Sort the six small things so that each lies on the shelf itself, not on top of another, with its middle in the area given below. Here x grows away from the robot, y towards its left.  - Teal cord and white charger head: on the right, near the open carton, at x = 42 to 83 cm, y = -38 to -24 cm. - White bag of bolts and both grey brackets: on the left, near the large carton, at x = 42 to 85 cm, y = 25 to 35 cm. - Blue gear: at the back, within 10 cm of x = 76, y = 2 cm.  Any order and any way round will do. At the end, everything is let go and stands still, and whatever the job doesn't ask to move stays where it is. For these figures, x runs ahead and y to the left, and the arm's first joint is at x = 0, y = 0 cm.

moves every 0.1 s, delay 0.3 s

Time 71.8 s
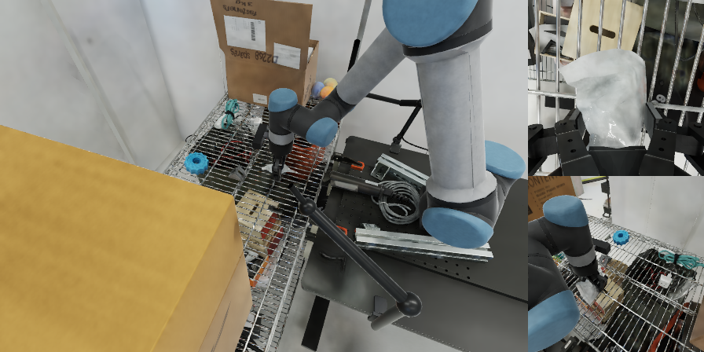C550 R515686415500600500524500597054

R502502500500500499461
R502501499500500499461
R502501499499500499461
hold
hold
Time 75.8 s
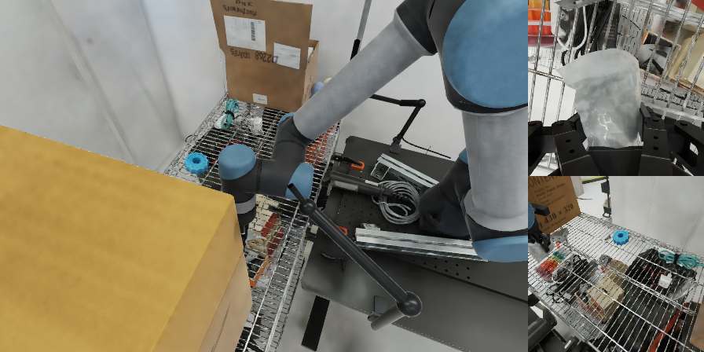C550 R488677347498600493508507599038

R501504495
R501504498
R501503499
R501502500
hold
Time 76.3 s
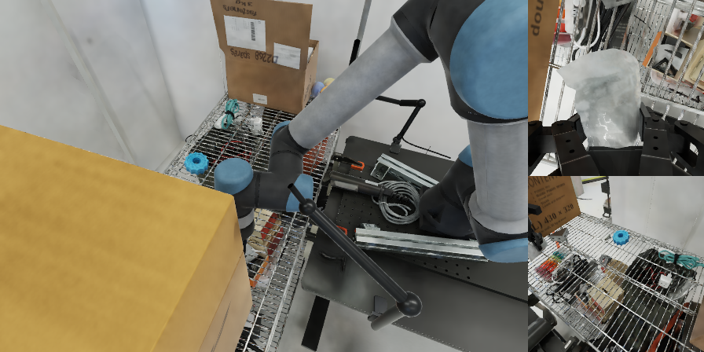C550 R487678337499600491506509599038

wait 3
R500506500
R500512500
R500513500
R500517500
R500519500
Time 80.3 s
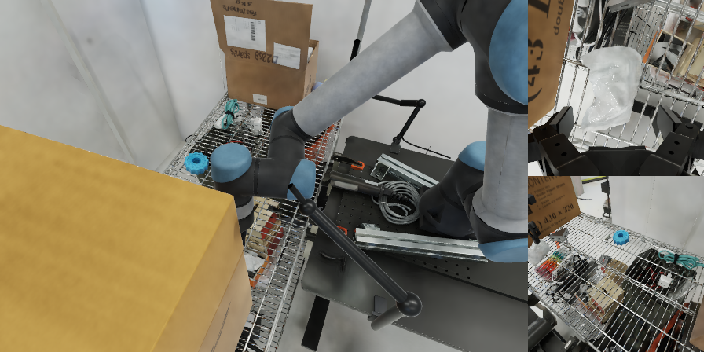C550 R488668336500600491506509599080

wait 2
R497502509501501498500
R488505532502504495500
R477509566503507489500
R470515605503511483500
R469518641502514478500
R477516620501512481500
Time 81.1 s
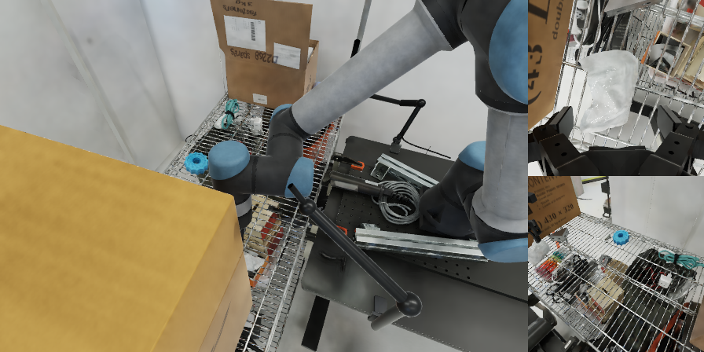C550 R487667337500600491506509599080

R486517636500513478500
R494513601500510484500
R502513616498511481500
R510513623497511481500
R511511599497509484500
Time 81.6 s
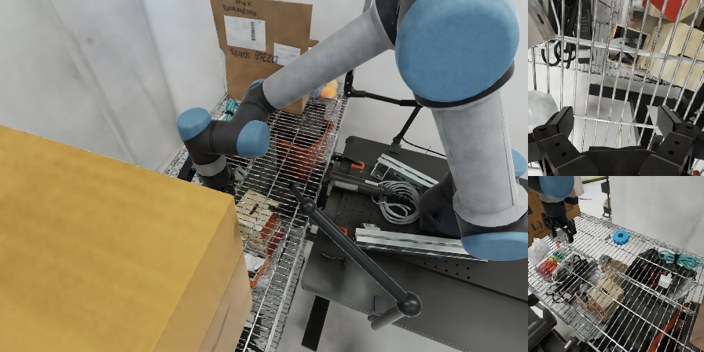C550 R476670373518598493520503598080

R515510595497508485500
R515509574497506488500
R513507552497504491500
R510506533498503494500
R507505518499501496500
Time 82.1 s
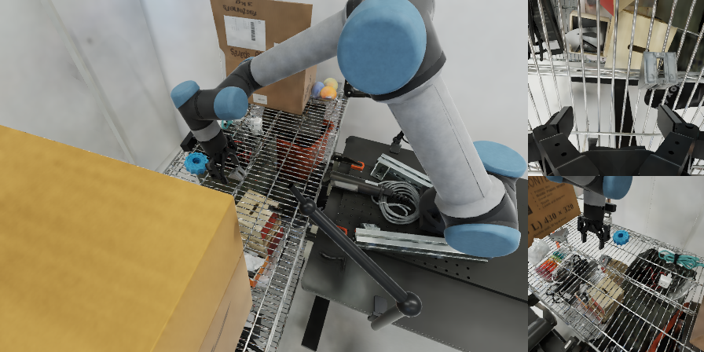C550 R477672404533594489530500595080

R504505509
R503505504
R503505502
R502505501
R502503500
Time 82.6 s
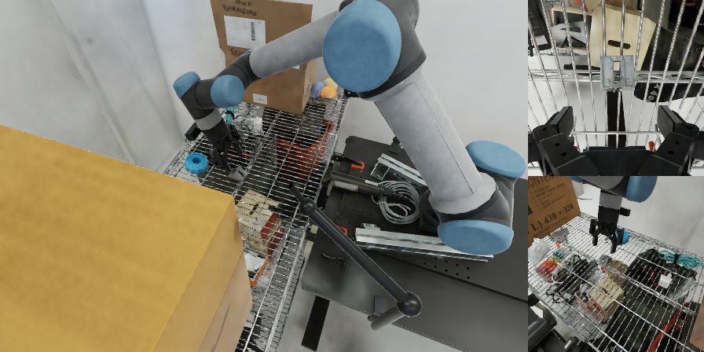C550 R479673415538592487533500594080

R501502500
hold
hold
hold
hold
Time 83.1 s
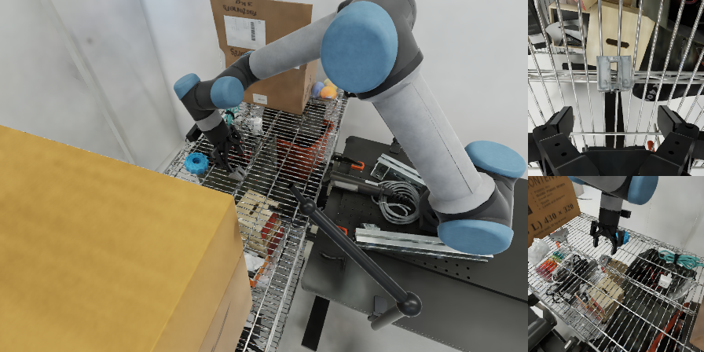C550 R479674415539591487533500594080

R500504499500500501486
R500508499500500501486
R501513499500499501486
R501516499
R501519499
R501521499
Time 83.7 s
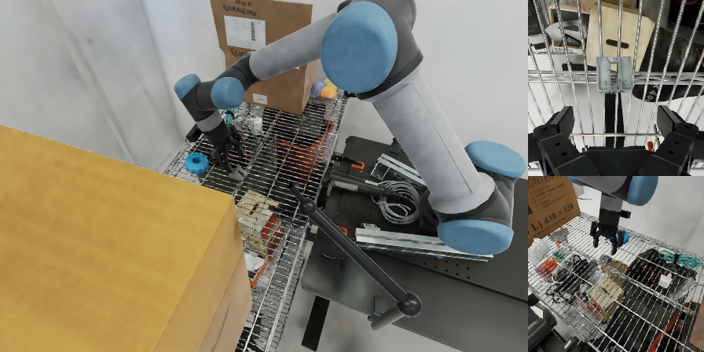C550 R479675415539591487533500594073

R501523499
R501524499
R501524499
R501524499
R501518499
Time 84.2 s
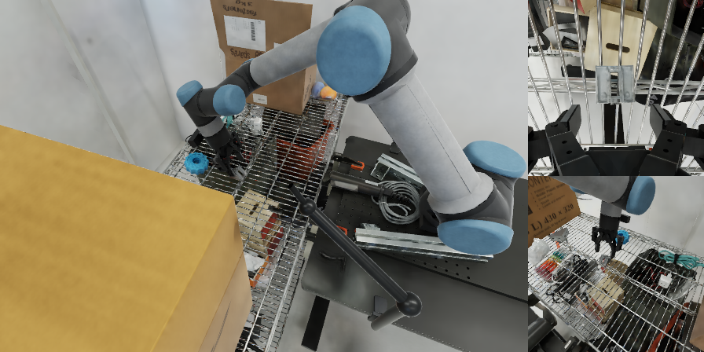C550 R479680415538592487532500595066

R501513499500500499460
R500508499500500499460
R500505499500500499460
R500502500500500500460
R500501500500500500460
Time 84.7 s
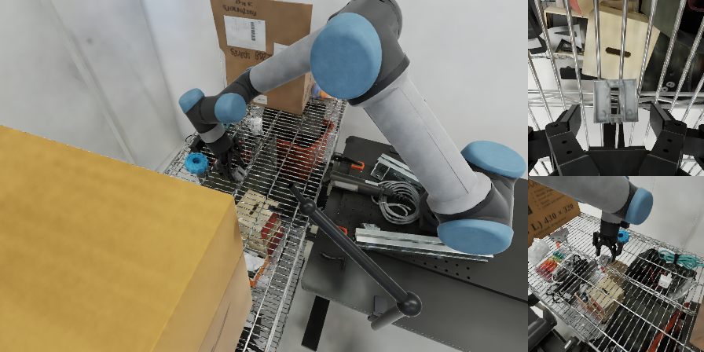C550 R479686415538591487532500595066

R500501499500500500461
R500501499500500500461
R500501499500500500461
hold
hold
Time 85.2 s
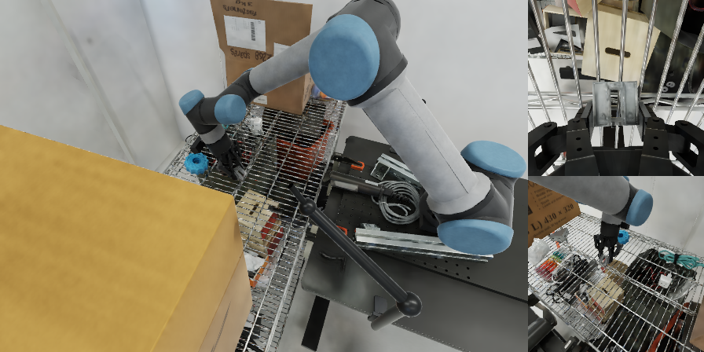C550 R479687415539591487532500595039

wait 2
R500493499
R500486499
R494471494
R486456489
R486460489
R487467491
R491478495
R494485497
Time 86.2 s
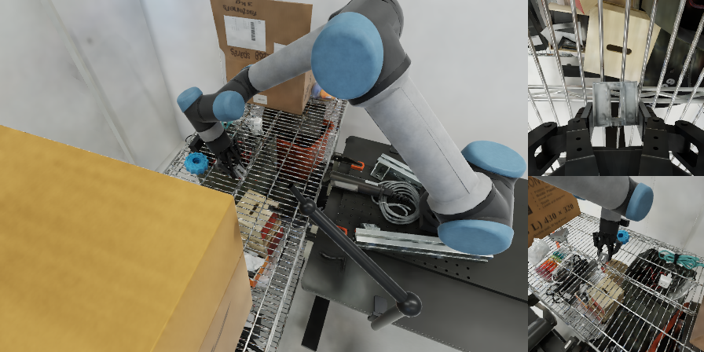C550 R479683414539591487532500595039

R496490499
R497492499
R497493500
R498495500
R499497500
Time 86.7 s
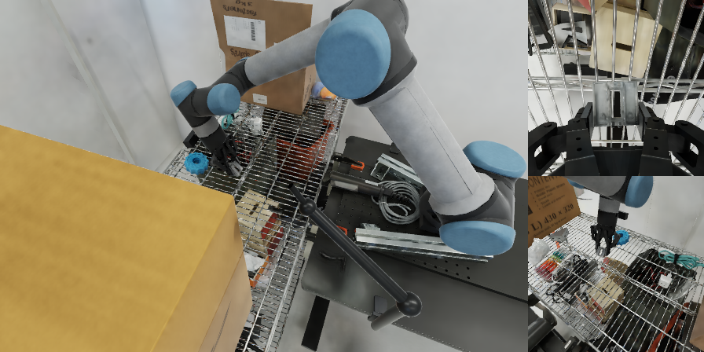C550 R477677412539591487532500595039

hold
hold
hold
R501502500
R501502500
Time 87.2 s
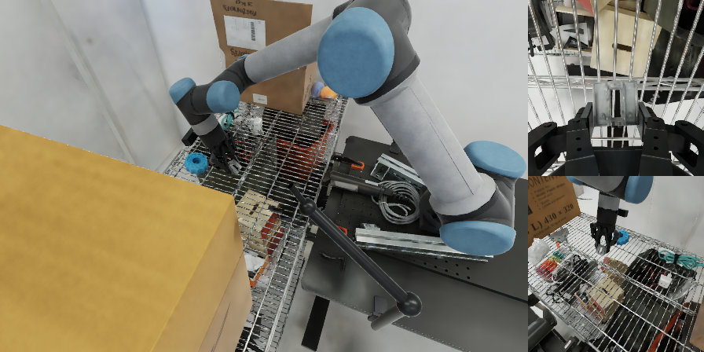C550 R476675412539591487532500595039

R501502500
R501502500
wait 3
R496502499500501500490
R485502494500504501490
R467504487501509502490
R447505478502515502490
R428506466502522503490
R412507454502527503490
R402508442501531503490
R397508431500534502490
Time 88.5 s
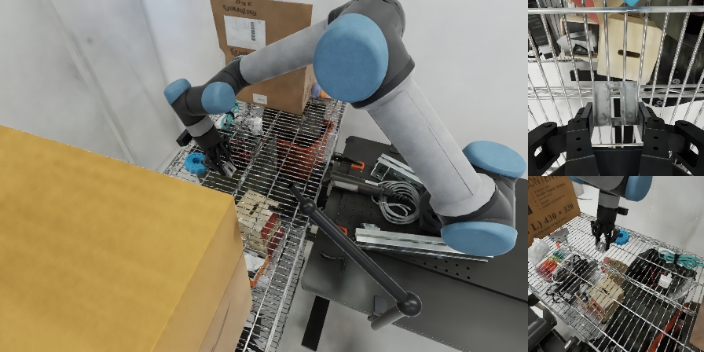C550 R470676410536592486538499592039

R397508421499535501490
R402508414498536500490
R411507411498535499490
R422506412497532498490
R436505418496528497490
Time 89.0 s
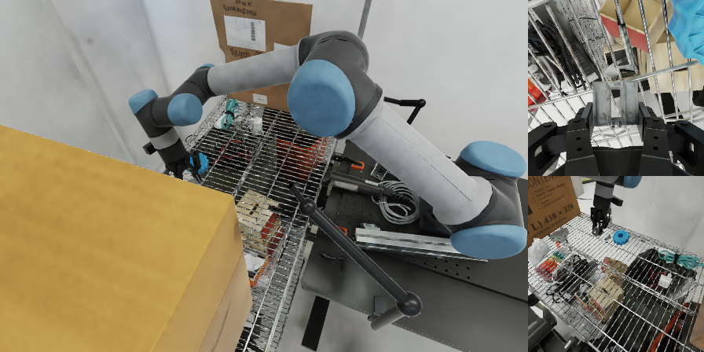C550 R442678392528593477565500576039

R450504429496523497490
R465503446497517498490
R479503464498511498490
R488502478499507499490
R494502488499503499490
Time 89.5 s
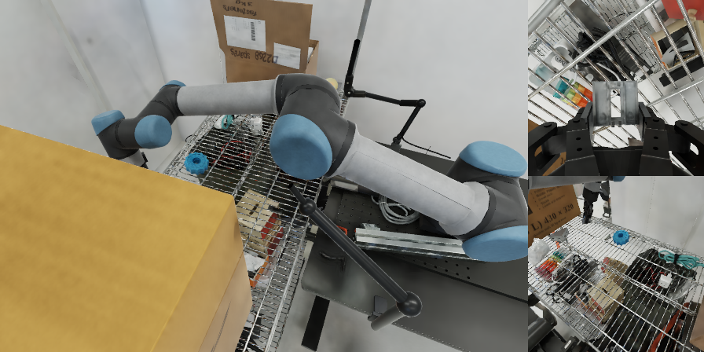C550 R420679367520592466586500551039

R497502494
R499502496
R500502498
R500502498
hold
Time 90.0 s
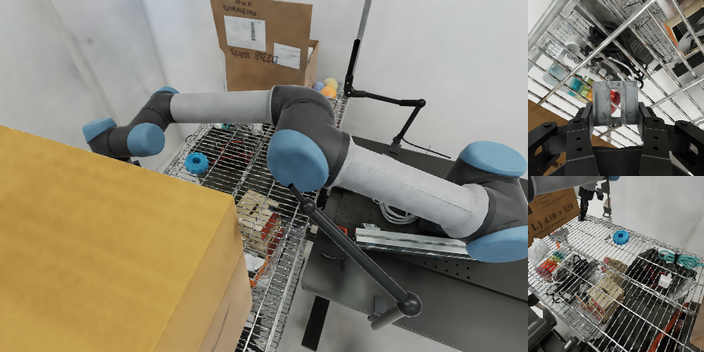C550 R416679361518591464589500545039

hold
hold
hold
hold
hold
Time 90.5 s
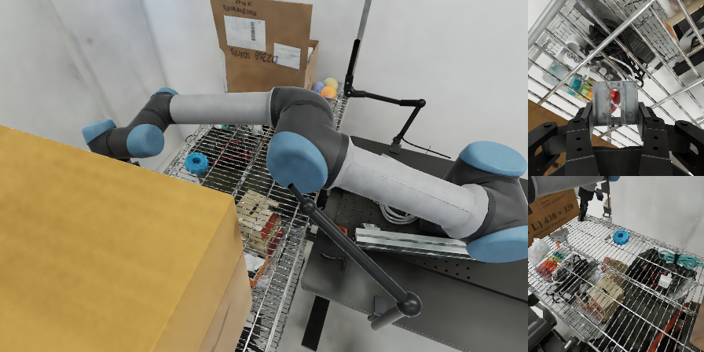C550 R416680360519591463589500545039

R500505501
R500511501
R500512501
R500517501
R501520500
R501518500
R501514500500500500540
R501509500500500500540
R501506500500500500540
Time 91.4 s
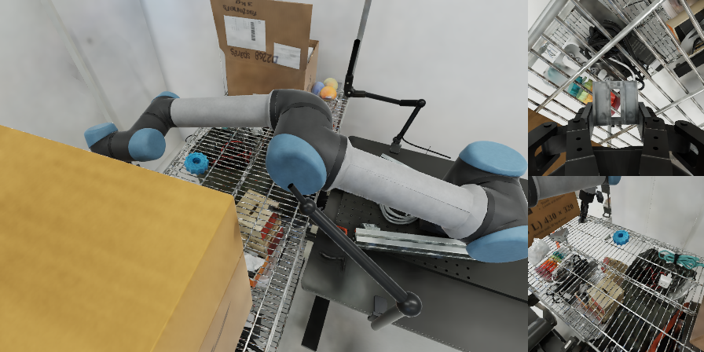C550 R416684360518591463589500545039

R501503500500500500540
R501503500500500500538
R501502500500500500523
R500501501500500500508
R500499501500500500506
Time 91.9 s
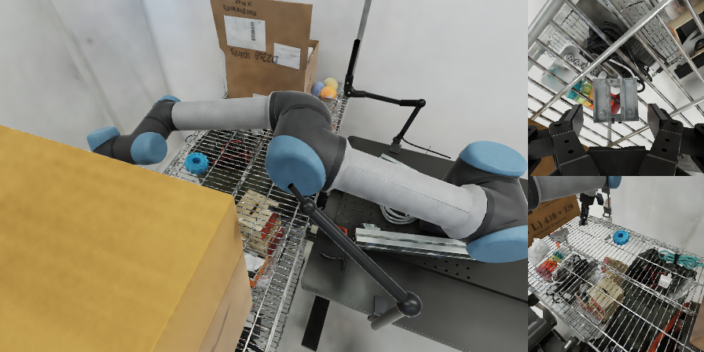C550 R416686360518591463589500545062

hold
hold
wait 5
R500493501
R500486500
R500472500
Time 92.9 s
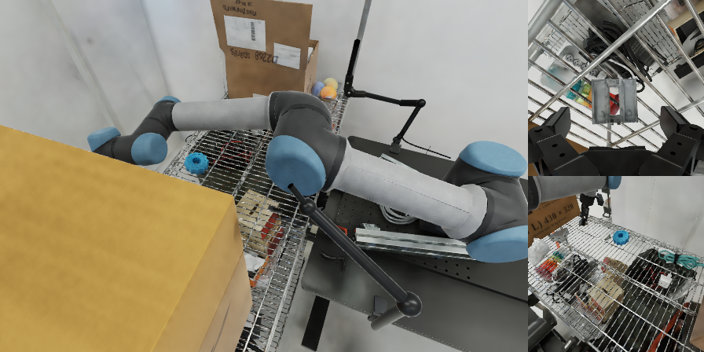C550 R416686360519591463589500545085

R499457500
R499446500
R499439500
R499450500
R499463500
R499476500
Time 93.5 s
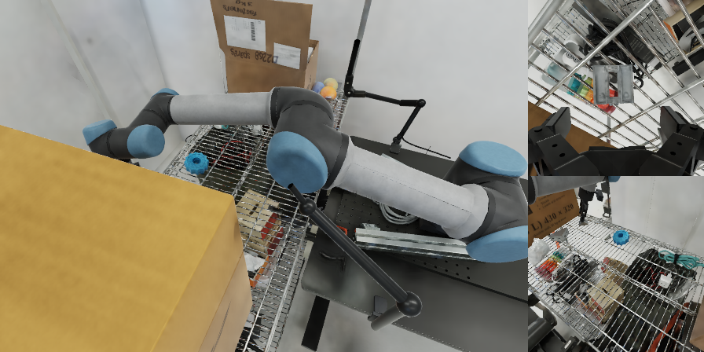C550 R416679360519591463589499545085

R499485500
R499490500
R499493500
R499496500
hold
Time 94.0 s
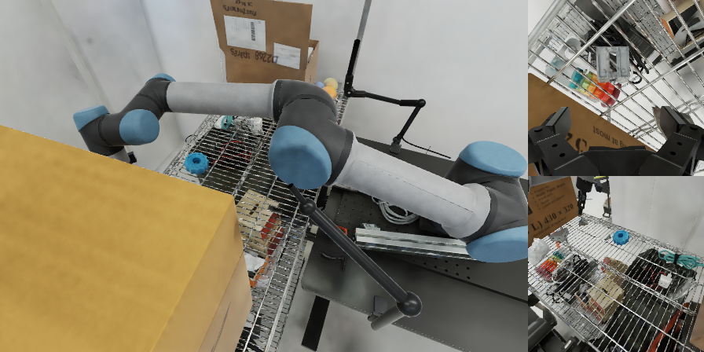C550 R416669360519591463589500545085

hold
R500502500
R500503500
R500503500
R500502500
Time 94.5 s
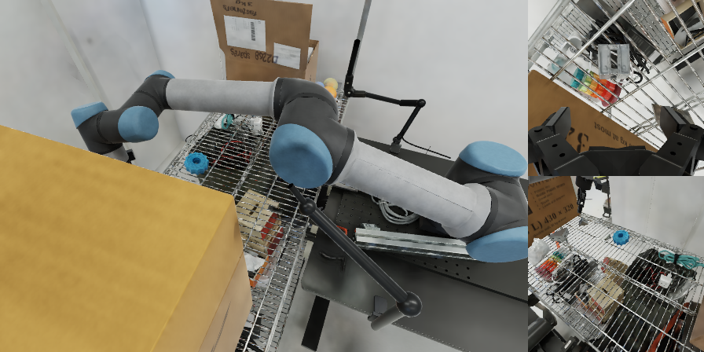C550 R416667360518591463589500545085

R500502500
R500502500
R501502500
R501503500
R501503500
R501503500
R501503500
R501503500
R501502500
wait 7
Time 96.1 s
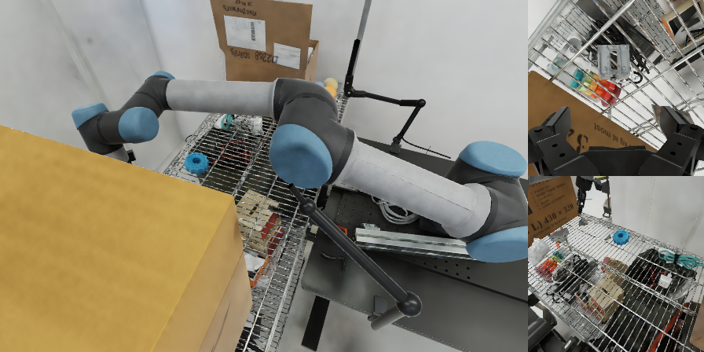C550 R416668360518591463589500545085

hold
hold
hold
hold
hold
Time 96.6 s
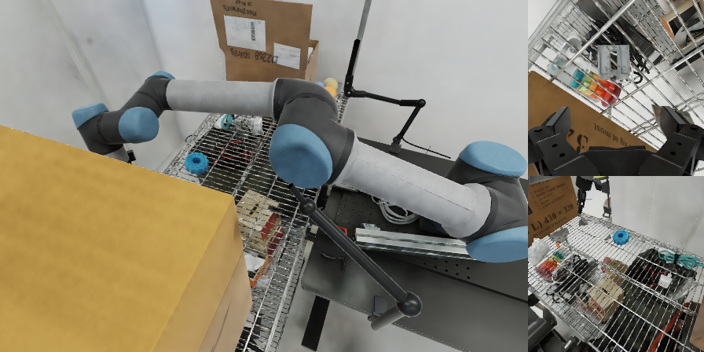C550 R416668360518591463589500545085

hold
hold
hold
hold
hold
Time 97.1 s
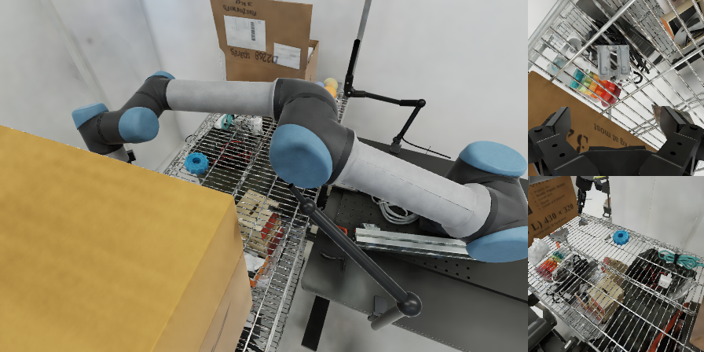C550 R416668360518591463589500545085

done
